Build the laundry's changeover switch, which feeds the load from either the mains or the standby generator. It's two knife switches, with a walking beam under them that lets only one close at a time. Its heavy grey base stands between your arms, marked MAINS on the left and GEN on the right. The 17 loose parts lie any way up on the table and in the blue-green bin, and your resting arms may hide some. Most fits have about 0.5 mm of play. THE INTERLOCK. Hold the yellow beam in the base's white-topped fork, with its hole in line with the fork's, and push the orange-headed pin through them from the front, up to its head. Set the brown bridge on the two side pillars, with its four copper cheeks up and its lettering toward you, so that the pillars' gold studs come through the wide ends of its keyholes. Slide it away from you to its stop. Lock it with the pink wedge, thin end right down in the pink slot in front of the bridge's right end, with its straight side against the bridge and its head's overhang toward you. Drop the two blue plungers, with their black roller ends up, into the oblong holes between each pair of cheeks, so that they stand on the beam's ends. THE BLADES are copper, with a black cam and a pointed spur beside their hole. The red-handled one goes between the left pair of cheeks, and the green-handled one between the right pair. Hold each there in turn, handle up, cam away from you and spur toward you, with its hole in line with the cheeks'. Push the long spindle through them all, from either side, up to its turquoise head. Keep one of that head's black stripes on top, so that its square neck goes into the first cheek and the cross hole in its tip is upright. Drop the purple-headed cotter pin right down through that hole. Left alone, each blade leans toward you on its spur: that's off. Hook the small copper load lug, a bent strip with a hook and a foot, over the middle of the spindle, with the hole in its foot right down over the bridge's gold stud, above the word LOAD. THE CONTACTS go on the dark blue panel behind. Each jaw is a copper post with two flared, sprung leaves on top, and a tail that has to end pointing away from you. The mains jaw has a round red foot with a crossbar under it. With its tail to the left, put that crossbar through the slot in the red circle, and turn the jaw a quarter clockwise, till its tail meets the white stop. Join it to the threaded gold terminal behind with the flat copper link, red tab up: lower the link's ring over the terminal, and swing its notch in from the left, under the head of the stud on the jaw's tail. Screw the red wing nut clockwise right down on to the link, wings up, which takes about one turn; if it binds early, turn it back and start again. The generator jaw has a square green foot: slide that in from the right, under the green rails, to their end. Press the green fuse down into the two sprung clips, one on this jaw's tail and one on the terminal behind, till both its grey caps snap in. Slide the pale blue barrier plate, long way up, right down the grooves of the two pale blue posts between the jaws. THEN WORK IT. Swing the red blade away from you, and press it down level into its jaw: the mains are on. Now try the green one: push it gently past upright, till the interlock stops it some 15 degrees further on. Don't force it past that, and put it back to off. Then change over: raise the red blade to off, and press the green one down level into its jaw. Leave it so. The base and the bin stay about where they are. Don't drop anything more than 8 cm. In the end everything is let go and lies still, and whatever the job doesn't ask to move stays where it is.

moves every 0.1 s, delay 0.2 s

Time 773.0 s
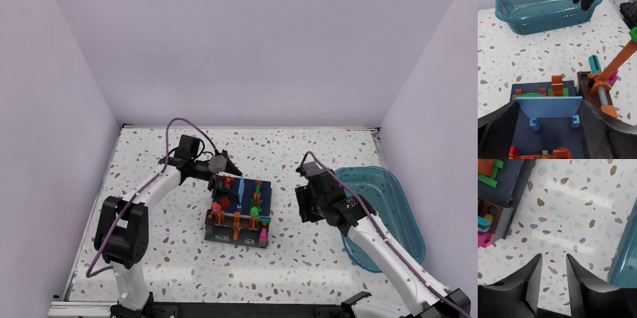C556 R550706345483582555595500530027 L502702366597519485484506401071

L497513499493497506490
L496514499494497505490
L495513498496497505490
L494514498496497504490
L494514498496497504490
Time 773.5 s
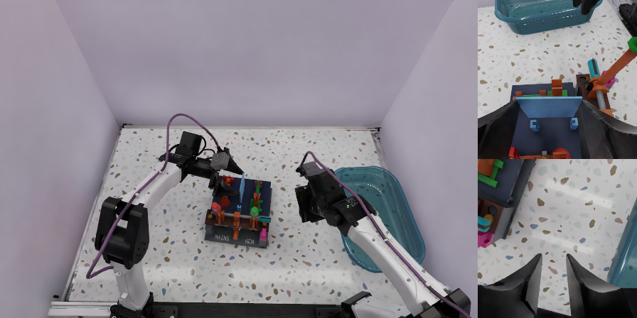C556 R550706345483582555595500530027 L503701365597521485484503401071

L495513497496498504490
L496510499497498504490
L496509499497498504490
L496509500498498504490
L496508500498498504490
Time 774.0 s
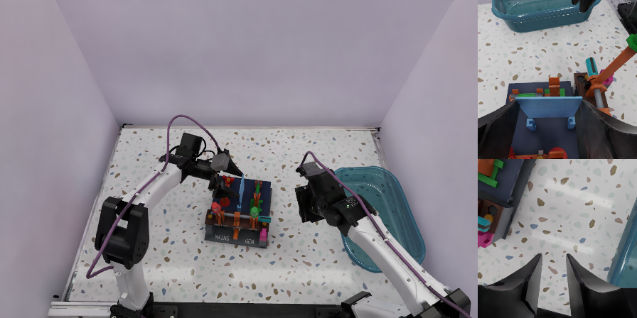C556 R550706345483582555595500530027 L502703364596522485484501401071

L497507501499498503490
L497506501499498502490
L498504501
L499503500
hold
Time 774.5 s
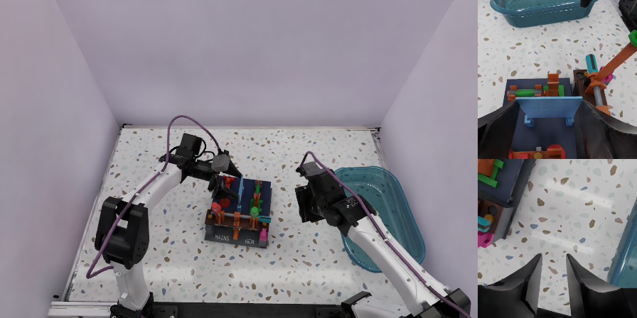C556 R550706345483582555595500530027 L502704364596524486485500401071

hold
L500498502
L500497501
L500498501
L500498500
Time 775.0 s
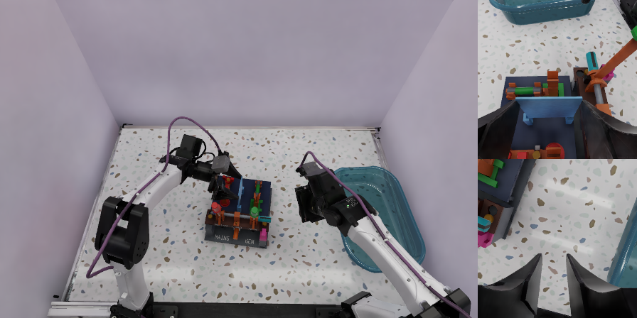C556 R550706345483582555595500530027 L502705364596525486486500401071

L500498499
hold
hold
hold
hold
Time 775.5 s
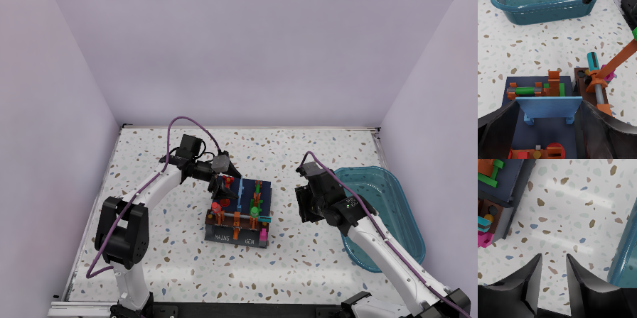C556 R550706345483582555595500530027 L502705364596524487486500401071

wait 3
L498501500
L497502501499500499490
L497502500
L499503499
L500503497
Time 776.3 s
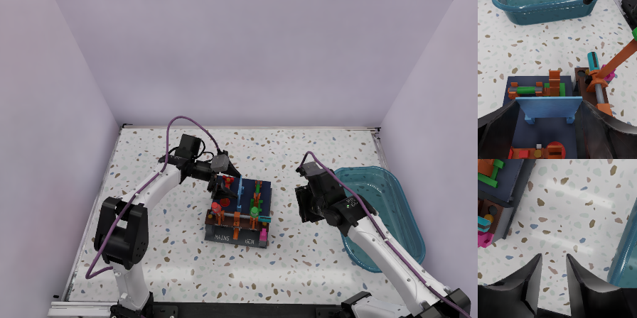C556 R550706345483582555595500530027 L501705365596524488487500401071

L500503497
L499502499
L498503500
L500504501
L502504502
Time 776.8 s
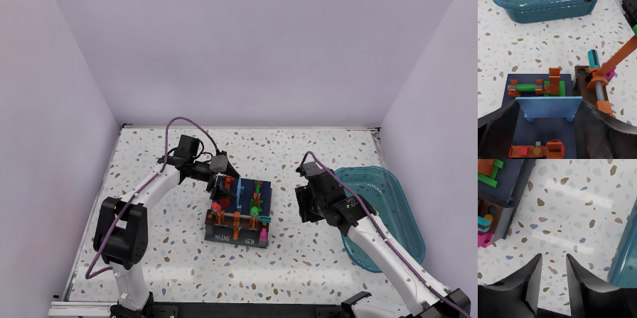C556 R550706345483582555595500530027 L500705365596524488488499401071

L504505501
L506505500
L507506498
L507507497
L505508495
L503508495
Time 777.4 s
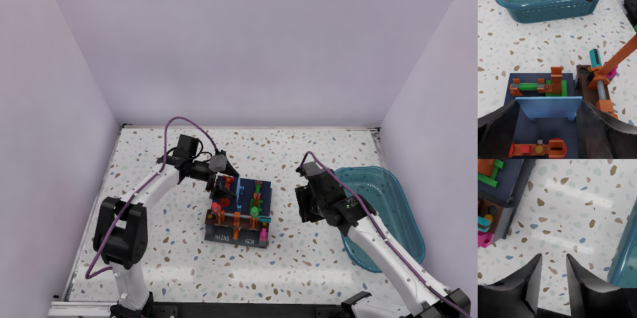C556 R550706345483582555595500530027 L500706365596524489488500401071

L503509495
L504509497
L505509499
L505510499
L505512499
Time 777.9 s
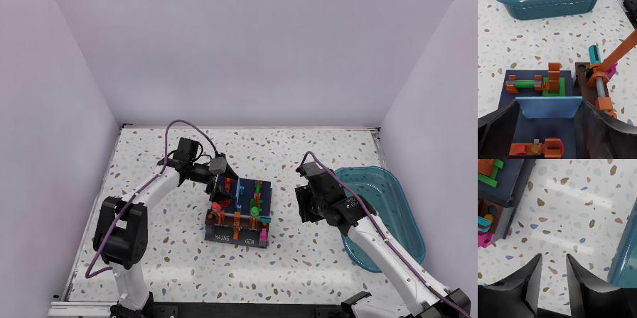C556 R550706345483582555595500530027 L500708365596524489488499401071

L505514500
L505514500
L505516501
L505519500
L505521500
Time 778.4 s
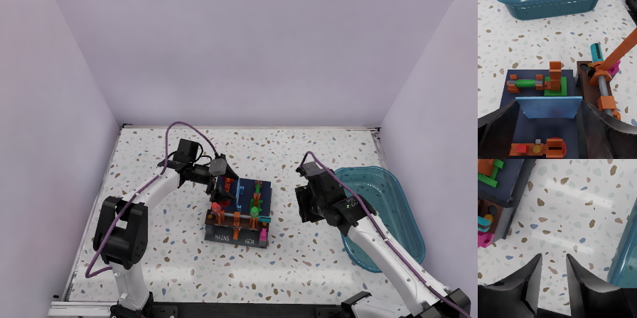C556 R550706345483582555595500530027 L500709365596524489488501401071

L506523500498502500490
L506524501497502500490
L506522501497502500490
L506520500497502500490
L506517499497502500490
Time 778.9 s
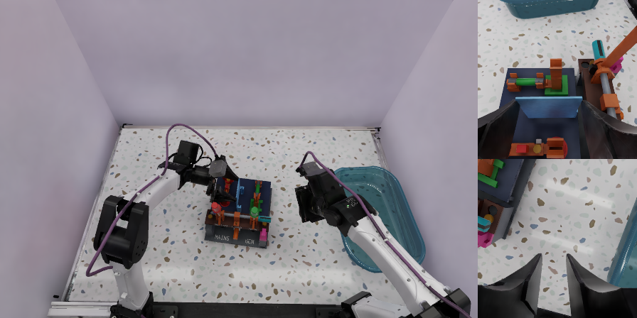C556 R550706345483582555595500530027 L500711365597524489488502401071

L505516499497502500490
L505516499497502500490
L505516499497502500490
L505514498497502500490
L505508497
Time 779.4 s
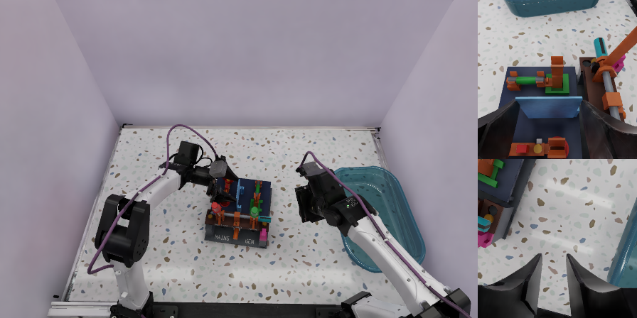C556 R550706345483582555595500530027 L500714366596524489488501401071

L500500500500500500490
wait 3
L500497500
L500493500
L500490500500500499490
L500486500
L499483500
L499480499
L499476499
L499473499500501498490
L499470500
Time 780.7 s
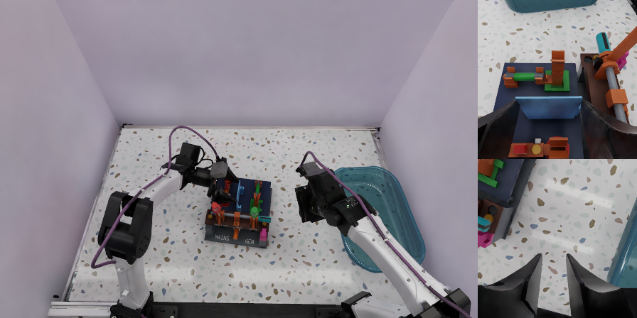C556 R550706345483582555595500530027 L500715366596524488488499401071

L499468501
L499468500502501497490
L498467500503501497490
L498466500503501497490
L498463500504501497490
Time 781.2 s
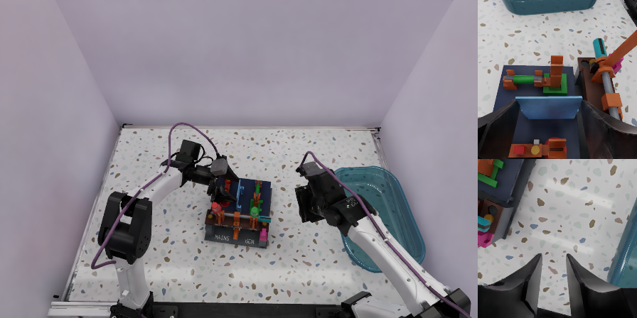C556 R550706345483582555595500530027 L500713366596524487488496401071

L498466500504501497490
L498469500505501497490
L500473499505501497490
L502474498505500497490
L504475497505500497490
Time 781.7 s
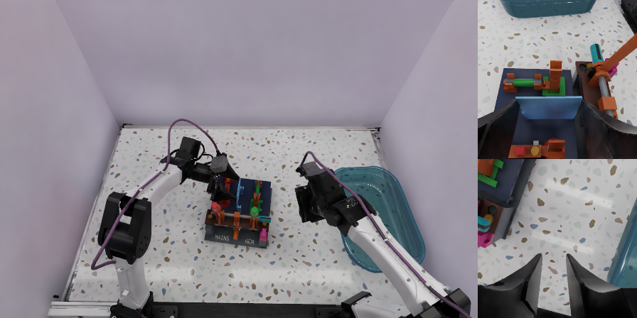C556 R550706345483582555595500530027 L500710366596523486487494401071

L506476497506500497490
L508477496506501497490
L510477495506501497490
L510477495506502497490
L510477495507502497490
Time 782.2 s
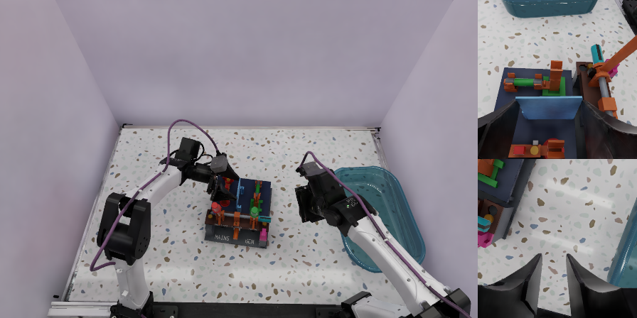C556 R550706345483582555595500530027 L500710366596523488489493401071

L509477495506502497490
L508477495506502497490
L507477495506502497490
L507477495506502497490
L506478495506502497490
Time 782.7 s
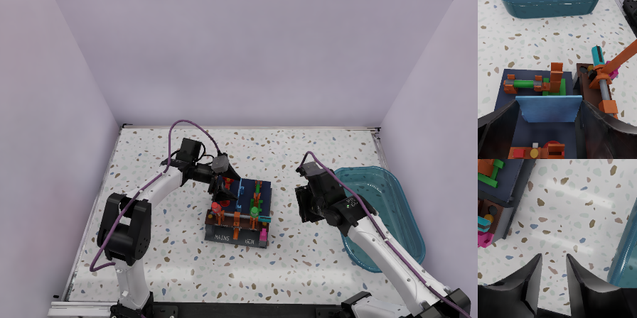C556 R550706345483582555595500530027 L501710366596524488489494401071

L504481496505502497490
L502484497503501497490
L500487498502501498490
L499491499
L497499501
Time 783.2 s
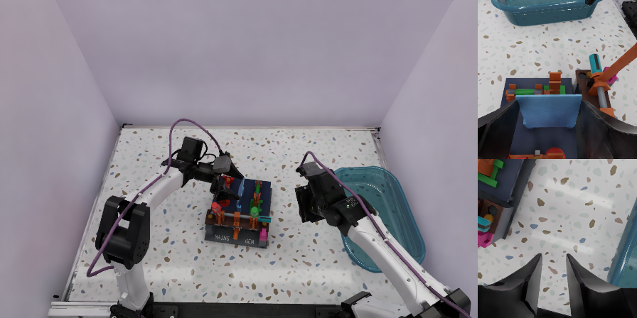C556 R550706345483582555595500530027 L504705364597521486486500401071

L495503504
L495503504
L497503503
L497503503
L497502504
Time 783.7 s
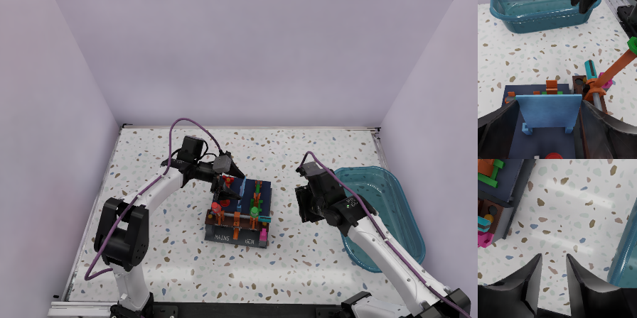C556 R550706345483582555595500530027 L504704363597521485485499401071

L498502504
L498501505
L499502504
L500502503
L500504502
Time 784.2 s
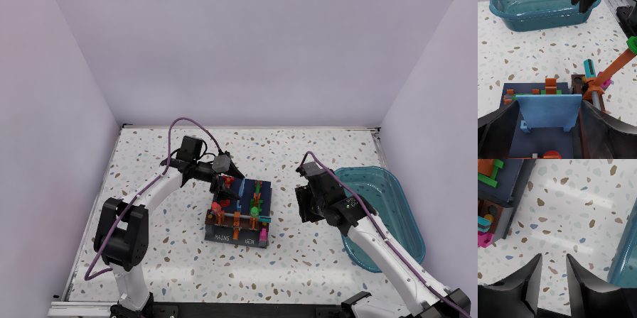C556 R550706345483582555595500530027 L503703363597521486486499401071

L500504502
L500504501
L500504501
L500503501
L500503501
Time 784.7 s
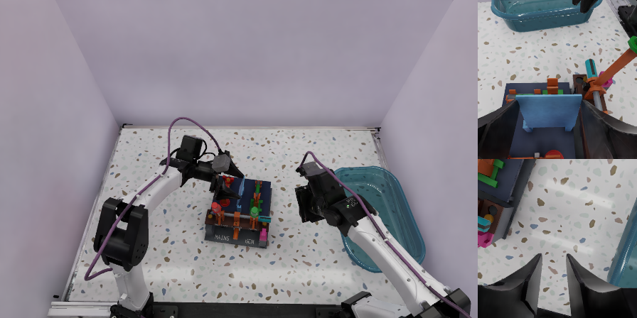C556 R550706345483582555595500530027 L503704364597521486486500401071

L500503500
L500503500500500498490
L500503501499500496490
L500503500499500495490
L499503498497500494490
L499501496497501492490
L500498495497502491490
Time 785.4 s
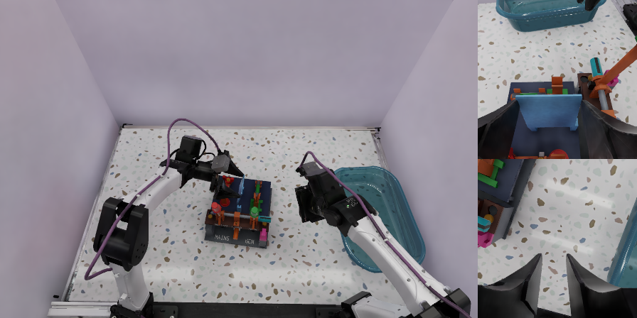C556 R550706345483582555595500530027 L503705365597520488488502401071

L500496495497502491490
L501497495498502492490
L501497495498502492490
L500497495498502492490
L499497495498502492490
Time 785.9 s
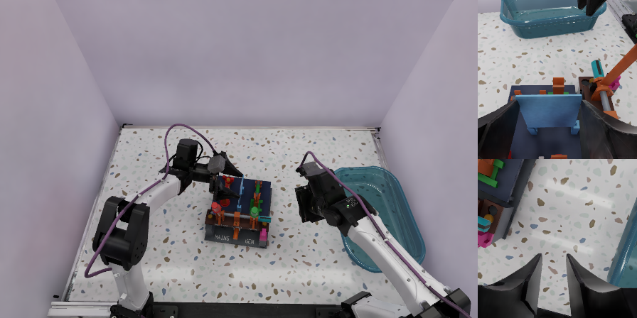C556 R550706345483582555595500530027 L503705366599511489488501401071

L499497496498502492490
L500497496498502494490
L501497495499502496490
L502497495
L501499494
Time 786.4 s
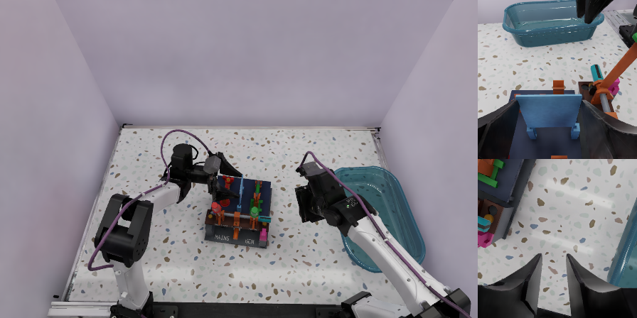C556 R550706345483582555595500530027 L502705366599503489489501401071

L501501493
L501503494497502500490
L501502495
L501502498
L500502499
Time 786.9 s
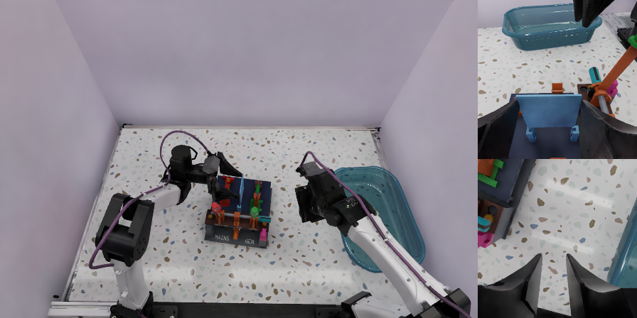C556 R550706345483582555595500530027 L502704365599502487487501401071

L500502500
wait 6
L500502500
L500503499
L500503499
L501503498
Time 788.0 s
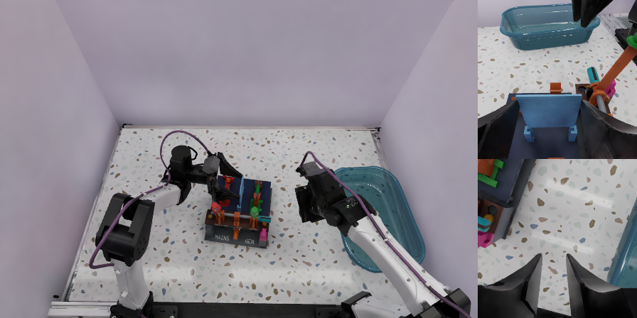C556 R550706345483582555595500530027 L502705365599502487487500401071

L500503498
L499503498
L498503500
L497504501
L499504502
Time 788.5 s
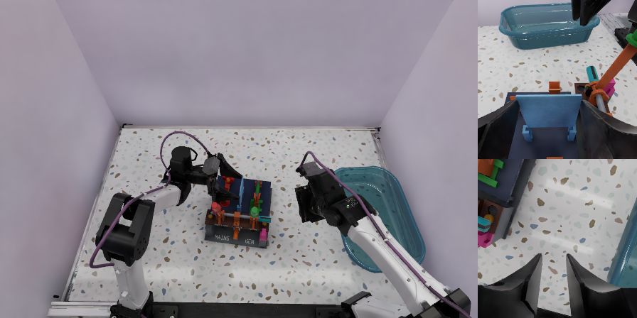C556 R550706345483582555595500530027 L502705364599502487487500401071

L501505503
L503506502
L504506502
L500500500
L500500500500500500490
hold
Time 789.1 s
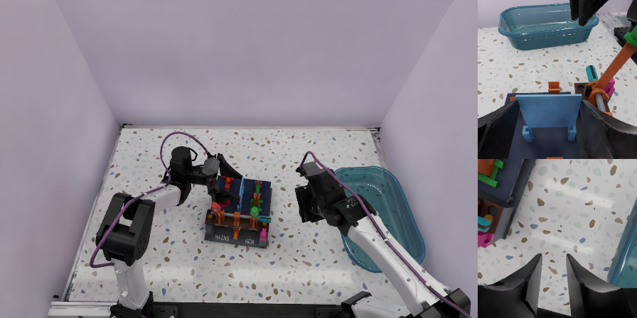C556 R550706345483582555595500530027 L502705364599501486486501401071

hold
L500497500
L500493501499499500490
L499494501
L498495502
L497496502
L496497502
L497497502
L497497502
L497497502
L497497502
L497497502
L497497502
L498497502
L499497501
L500497501
L500497501
L500497501
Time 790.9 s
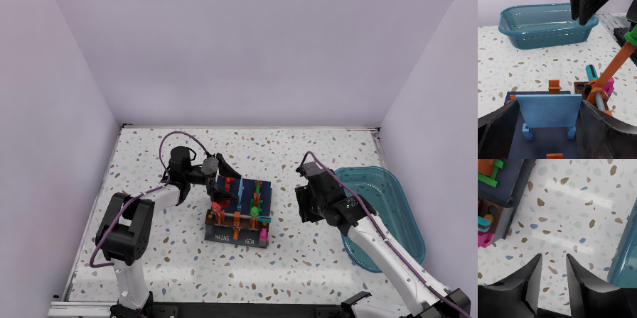C556 R550706345483582555595500530027 L501705364599501486486499401071

L501496501
L501497501
L500496501
L501497501
L501497501
L500497500
L500498500
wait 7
L499499500
L498500501502500500490
L498501500
L498502500
L498502499
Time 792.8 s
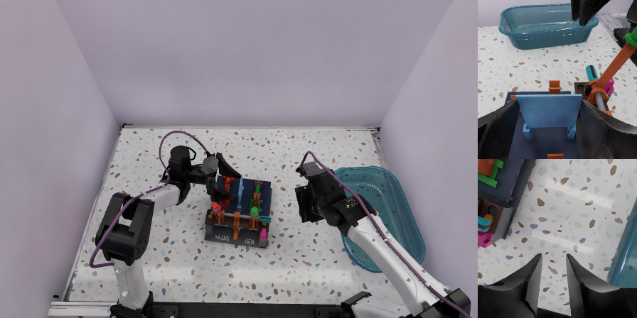C556 R550706345483582555595500530027 L501705365599502486486499401071

L497502499
L496502500
L496503501
L498504502
L500504503
